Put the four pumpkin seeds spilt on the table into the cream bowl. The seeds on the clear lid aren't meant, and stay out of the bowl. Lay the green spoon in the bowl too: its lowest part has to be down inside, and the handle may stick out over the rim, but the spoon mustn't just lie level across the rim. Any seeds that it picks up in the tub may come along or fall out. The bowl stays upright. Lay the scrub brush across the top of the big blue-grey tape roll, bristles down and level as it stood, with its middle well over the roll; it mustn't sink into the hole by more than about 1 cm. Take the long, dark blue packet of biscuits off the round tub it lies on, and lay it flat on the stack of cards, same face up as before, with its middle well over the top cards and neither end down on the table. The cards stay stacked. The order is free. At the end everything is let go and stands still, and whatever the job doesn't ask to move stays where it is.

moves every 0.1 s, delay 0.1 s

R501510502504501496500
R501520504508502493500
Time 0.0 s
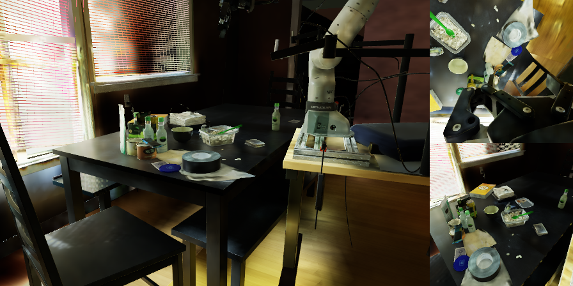C516 R505479579475595479489476404088e641419579

R503545509517504483500
R504567513526506475500
R502576515529507471500
R499576515528507470500
R495555513520506477500
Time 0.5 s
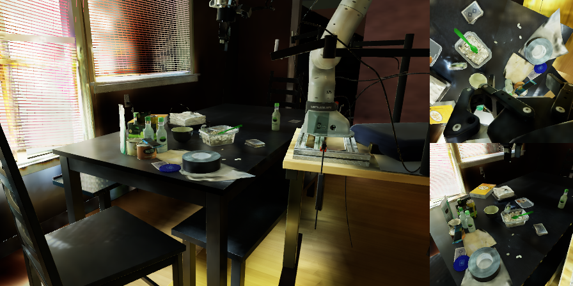C516 R509498581497600505483504402088e631417577

R492534512514505483500
R491514510508504490500
R492503509506504494500
R494496506504503497500
R496494504504502498500
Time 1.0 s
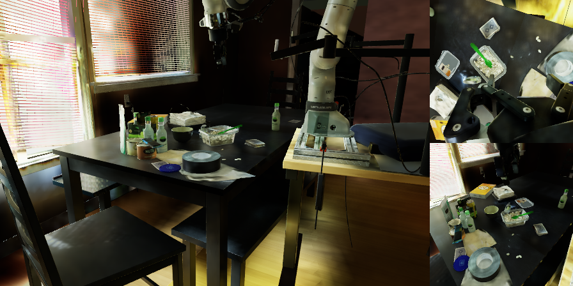C516 R509512583516597518481521404088e615416578

R497494504503502499500
R497495504503502499500
R497496504503502499500
R498496504503501499500
R497497503
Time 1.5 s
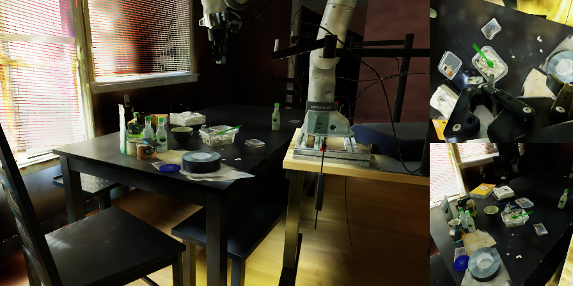C516 R508511584516597520480523405088e614416578

R498498502
hold
hold
hold
hold
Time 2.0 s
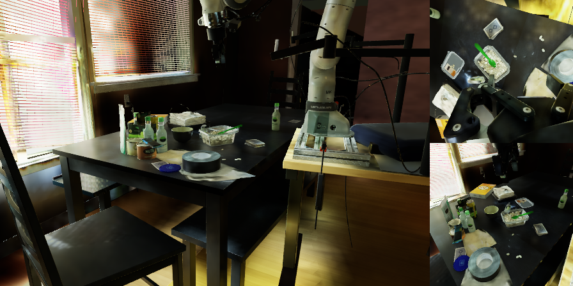C516 R508511585517596521480524405088e612416578

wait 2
R501507503499502500500
R501514506499503500500
R502537512498508502460
R502559517496513503460
R503580520495519506460
R504591520493524507460
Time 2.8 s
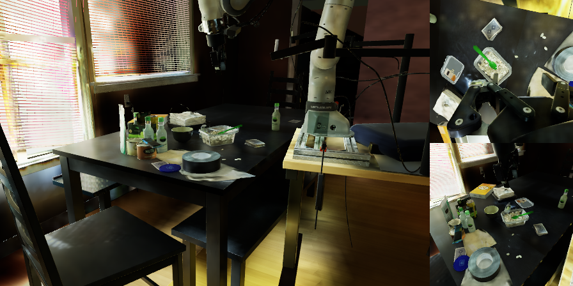C516 R508519588518597519472523407071e609416579

R505595516493528509466
R505595512492531510476
R505594507492532511486
R505593505493533511500
R504592503494531511500
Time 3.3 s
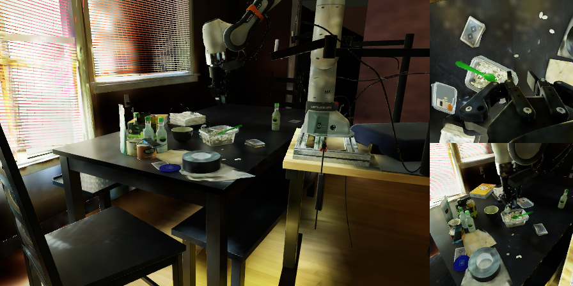C516 R508554595513599508440514421032e596419585

R503592503495530511500
R502583503497525509500
R502575503498520508500
R501554502499513506500
R500535500500508504500
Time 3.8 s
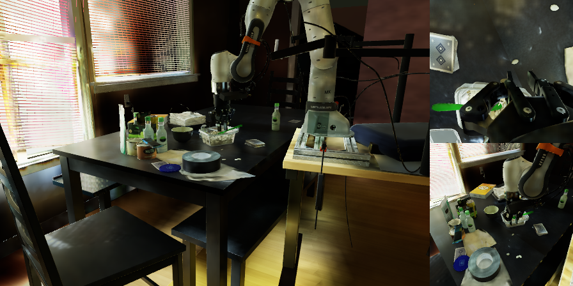C516 R509585597504600499417503444032e577427594

R499519500501505503500
R496508500501503504500
R495502501502502504500
R496500502502501503500
R498500502501501503500
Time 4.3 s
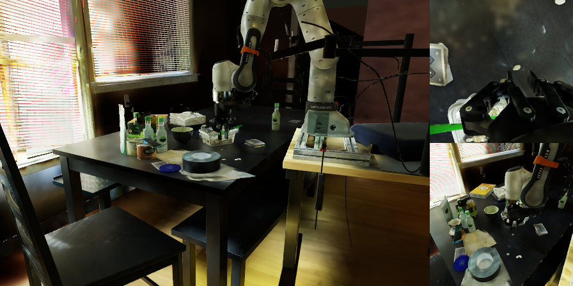C516 R510593596503600499414502449032e569432595

R498499502
R499500503
R499500503
hold
hold
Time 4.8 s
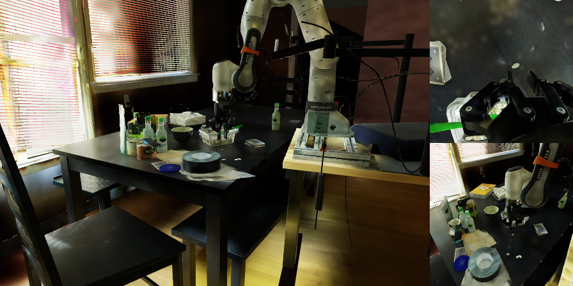C516 R509593597501600499414500449032e569432595

R503500498
R503499498
R502499499
R501498500
R501498501
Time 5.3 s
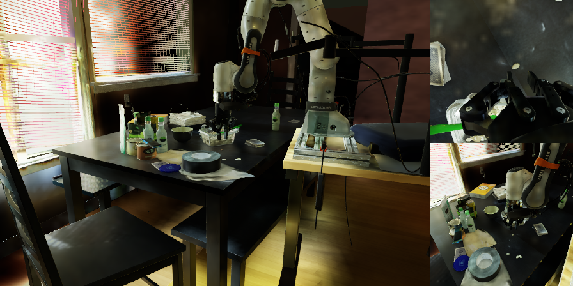C516 R509593596500600499414500449032e569432595

R500498501
R500498500
R500498500
R501505499
R501512498
R502522497
R502530496
R501535496
R499536498
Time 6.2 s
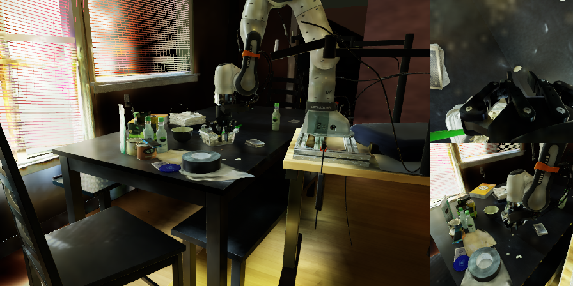C516 R510597596500600499413499450032e566434594

R496530499
R493524501
R492518501
R492515501
R493511501
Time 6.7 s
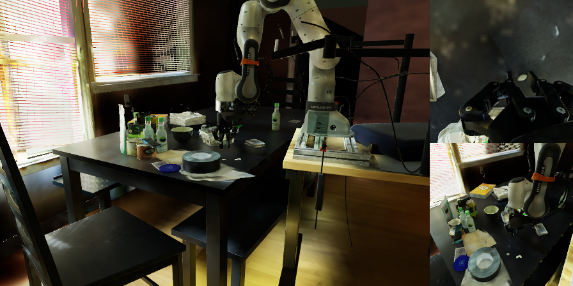C516 R511604595500600499413500450032e560439594

R493509501
R494508501
R494508501
R494508500
R495507500
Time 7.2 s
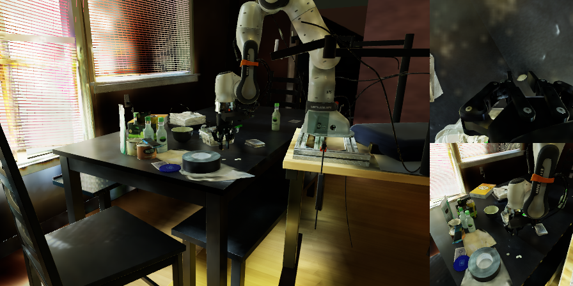C516 R511605595500600499413500450032e559440594

R496506500
R498503500
hold
hold
hold
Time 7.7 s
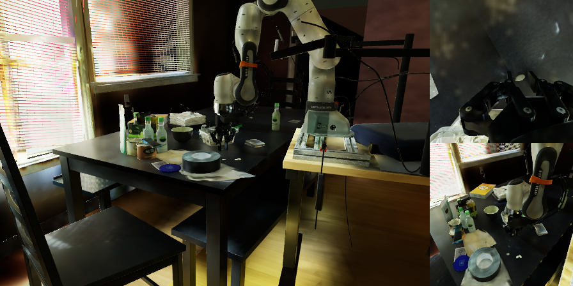C516 R509606595500600499414500450032e558441594

hold
R500500500
R500499500
R500499500501500499469
R500499500501500499469
R500500500500500500470
R500500500500500500481
R500500500500500500485
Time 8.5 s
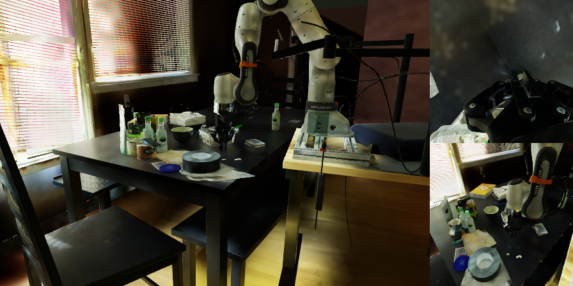C516 R509606596500600500414500450016e558441594

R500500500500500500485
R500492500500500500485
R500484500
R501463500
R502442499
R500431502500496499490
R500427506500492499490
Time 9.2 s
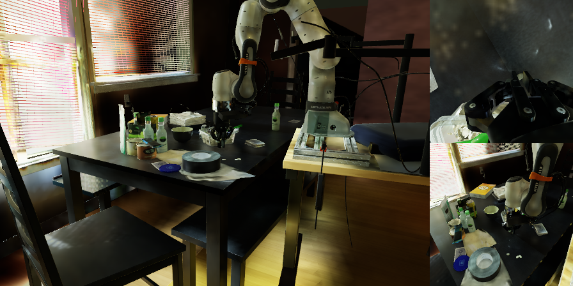C516 R507601596499600500414499449012e561438594

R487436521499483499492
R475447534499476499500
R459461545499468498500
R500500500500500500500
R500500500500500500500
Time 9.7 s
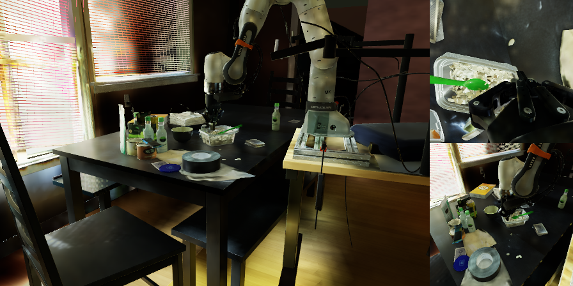C516 R496582606498600502427500431001e572430596

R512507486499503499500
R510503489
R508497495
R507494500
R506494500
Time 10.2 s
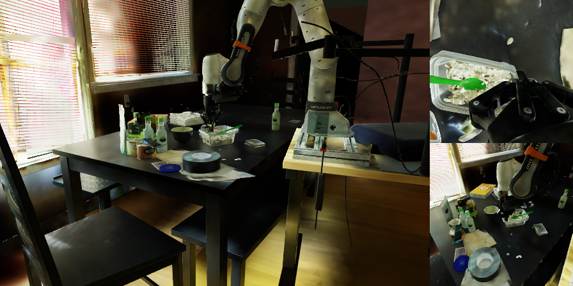C516 R496585604499600502427501432001e570431596

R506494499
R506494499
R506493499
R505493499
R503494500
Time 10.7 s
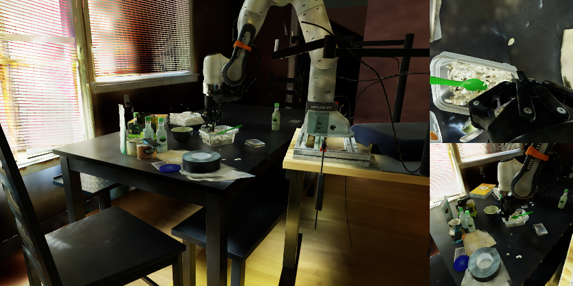C516 R497585604499600502427500432001e571431596

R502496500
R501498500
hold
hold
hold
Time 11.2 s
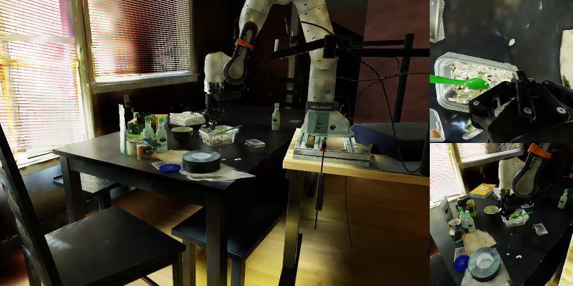C516 R497583604498600502426500432001e573430596

hold
R499493499
R500485499
R507483493500505499500
R516482487500510499500
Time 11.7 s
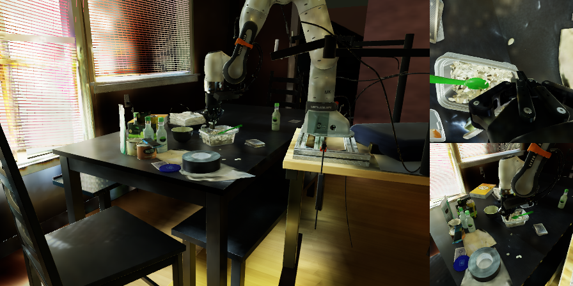C516 R497582604497600502425499433001e573429595

R526495480499524498524
R532508474498535497524
R527526479498535497522
R517538486499531498513
R507537494500521500500
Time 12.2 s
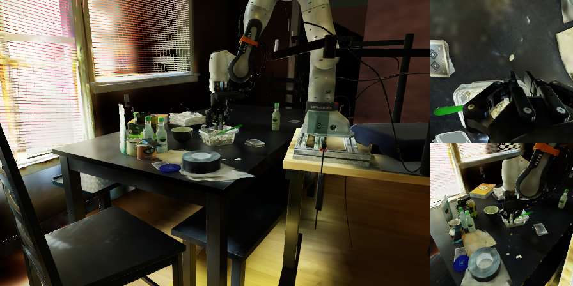C516 R505582597500600500408500460023e576427592

R500534498500512500500
R496526500500506500500
R494519500500503500500
R492513500
R491509499
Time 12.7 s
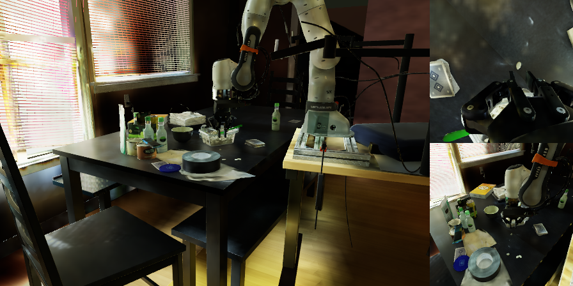C516 R508591597501600500404501472025e570430592

R491507499
R491507499
R491507498
R491507498
R493507499
R495506499
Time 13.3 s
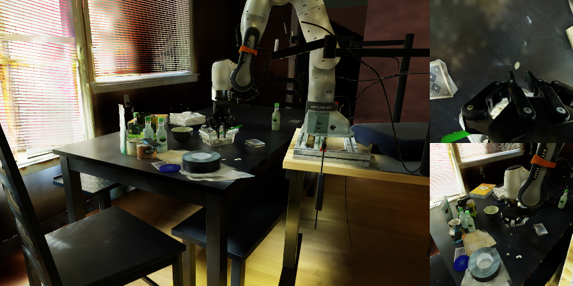C516 R507591596501600500404500473025e569431592

R497504500
R499502501
hold
R501498501
R501498500
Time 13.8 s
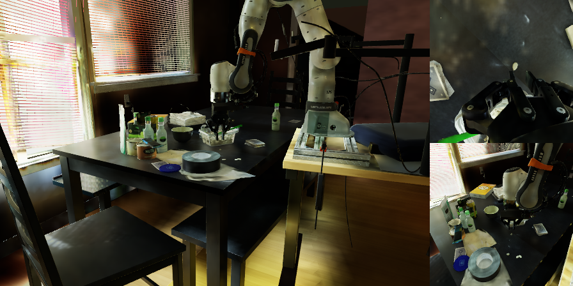C516 R506593596501600500404501473025e567433592

R501498500
R501498500
R501498500
R501498500
R501498500
R501498500
R502505500
R502512499
R503521499
R504530499
R504534499
R502534500
R499528501
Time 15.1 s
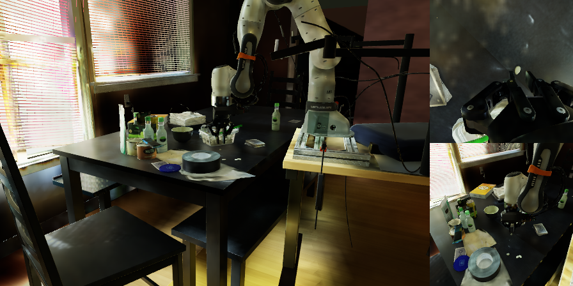C516 R507599596500600500404500473025e563436592

R496522501
R496517501
R496514501
R497510501
R497508501
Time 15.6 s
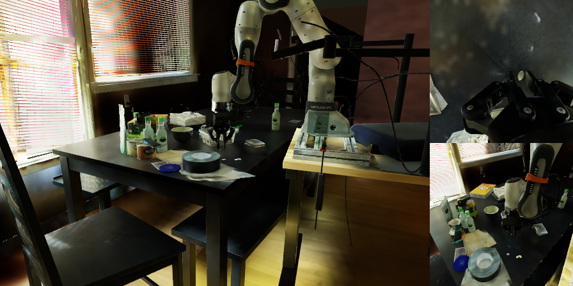C516 R507604596500600500404500473025e559440592

R497507501
R497506501
R498506501
R499506501
R499505500
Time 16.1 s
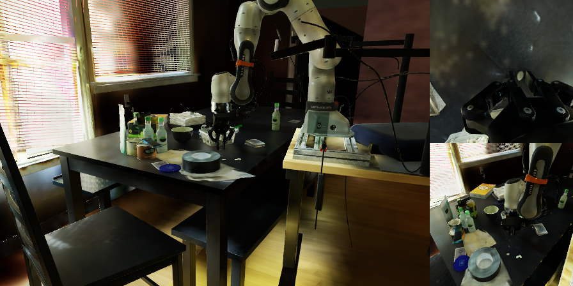C516 R507605596500600500404500473025e558441592

R499503500
hold
R500500500500500500475
R500498500500500500475
R501498500500500500477
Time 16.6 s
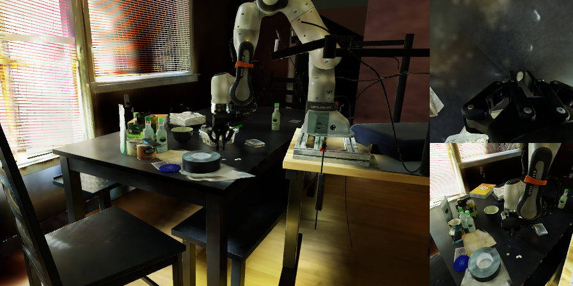C516 R506606596500600500404500473018e557442592

R502499500500500500488
R502499500500500500491
R502499500500500500491
R502499500500500500491
R502499500
R502499500
R502499500
R502499500
R502499500
R502499500
R502499500
R502499500
R502499500
R502499500
R502491500
R502483500
R502462500
R502442500
R502432502500495499491
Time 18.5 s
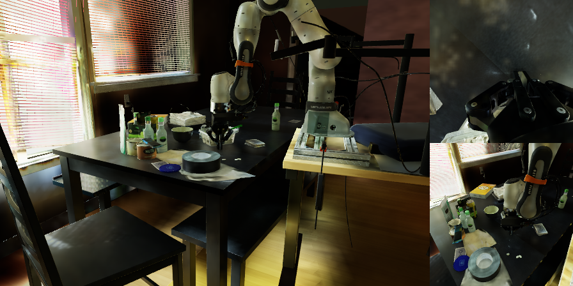C516 R505604596499600500404499473010e559440592

R502429504500491499491
R489438517499481498491
R475448531499473498491
R459463544499464498491
R446474552499458498491
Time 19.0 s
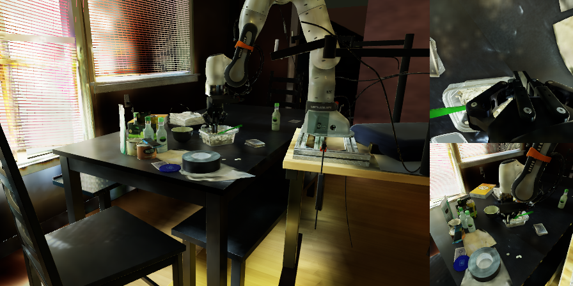C516 R498584601498600502410499456010e570431593

R438485553499453497491
R433494553498451497491
R430504551498452497491
R429509550498454497491
R435515545498462497491
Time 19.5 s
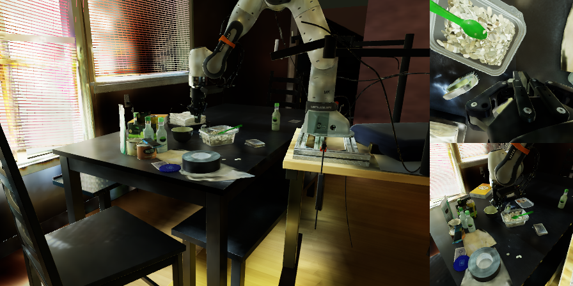C516 R476578621498600503448501415010e566437602

R442517539497469497491
R457516526497479498491
R470513516497486498491
R482507508497491499491
R489501504497494499491
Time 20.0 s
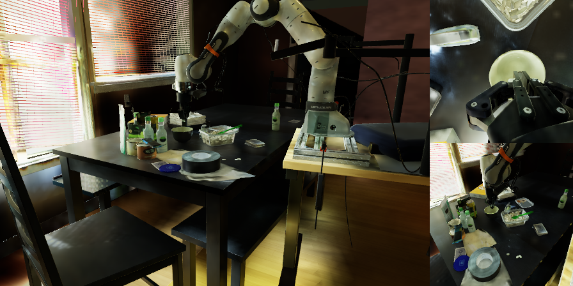C516 R460585633499600502476502403010e555451610

R494495502498495499491
R497492502498496499491
R498490502498497499491
R499490501498497499491
R499491501497497499491
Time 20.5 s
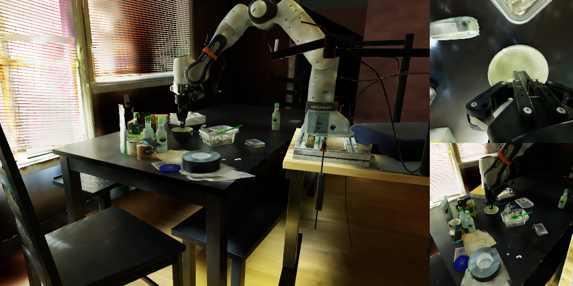C516 R458587634499600502478502402010e554453611

R499492502498498499491
R500494502
R501497500
R501499498
R501500497
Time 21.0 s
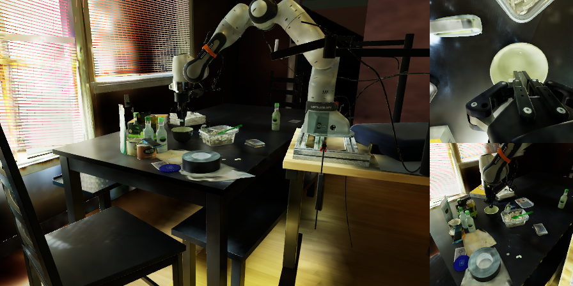C516 R458585635500600500480500402010e554453613

R501500498
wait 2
R501507500
R500515500
R500525500
R499532501
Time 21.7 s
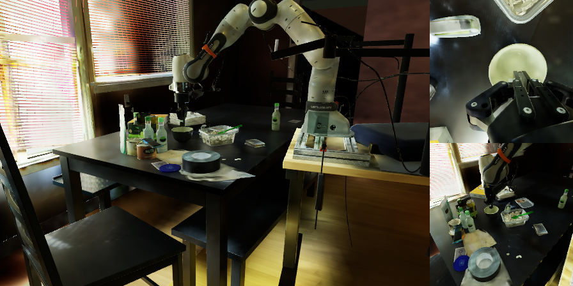C516 R458586634501600500481500402010e554454613

R496535502
R493534504
R491528504
R490522505
R489515505502500502515
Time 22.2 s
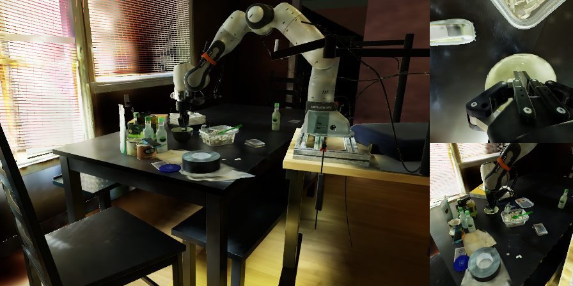C516 R460596633502600498480498402010e551459614

R489510504502500502515
R490506504502500502515
R491505504502499502507
R492504504502499502500
R493504503502499502500
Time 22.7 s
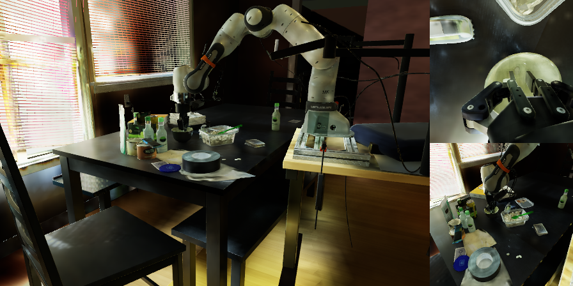C516 R460598633502600498480498402025e550461615

R493504503502500502500
R494504503
R495504502
R497502501
hold
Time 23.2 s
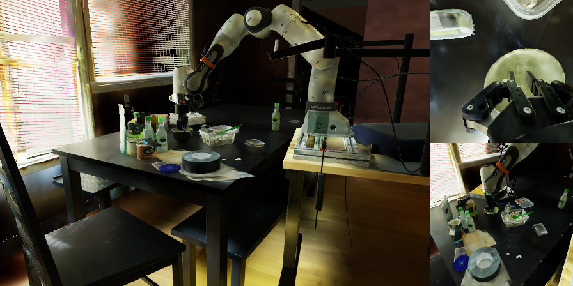C516 R458600634501600499480499402025e550462614

hold
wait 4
R501491500
R501482500
R502467499500499500500
R504454498
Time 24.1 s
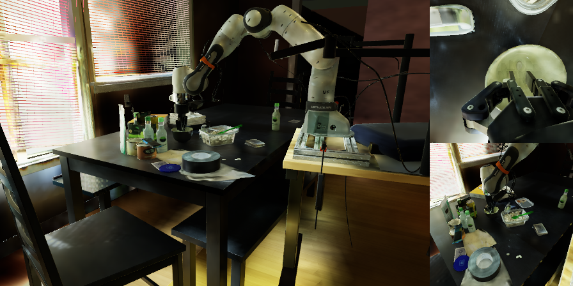C516 R457599635499600500480500402025e550462614

R518453483500495498500
R533458468499491497500
R553469448499484497500
R568477436499478497500
R576483430500473498500
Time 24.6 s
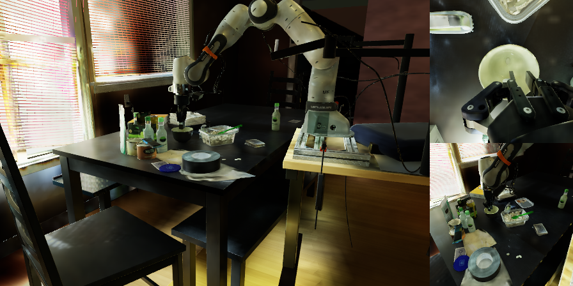C516 R459587627499600500488500401025e555452610

R580485428501470498500
R581487429501467499500
R580488431501465499500
R579490433501464500500
R578491434501464500500
